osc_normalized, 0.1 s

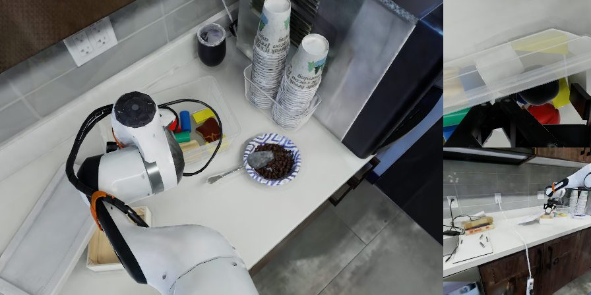R 838 -188 67, 28 1 -96, 56 81 17, 63. Camera 401 -75 896, 34 -31 -89, -66 -75 1

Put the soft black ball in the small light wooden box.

[0.005, -0.002, -0.025, 0.000, 0.000, 0.000, -0.43]
